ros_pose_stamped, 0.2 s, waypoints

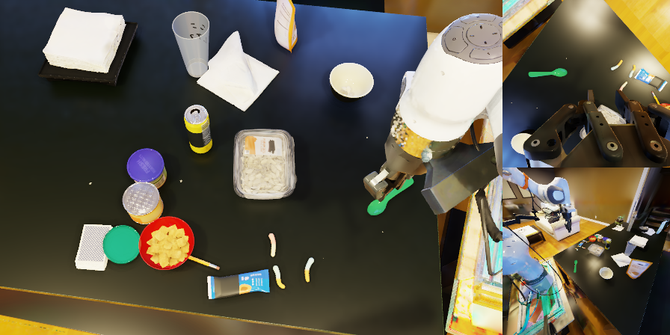R 356 227 331, -1 3 -100, 57 82 2, 35. Camera 463 601 1011, 16 -43 -89, -93 -36 1
pose: {position: {x: 0.3557, y: 0.2273, z: 0.3312}, orientation: {x: -0.301, y: -0.954, z: -0.012, w: 0.010}}
gripper: {position: 0.0350}

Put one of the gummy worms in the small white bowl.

pose: {position: {x: 0.3798, y: 0.2554, z: 0.3029}, orientation: {x: -0.364, y: -0.931, z: -0.014, w: 0.012}}
gripper: {position: 0.0355}
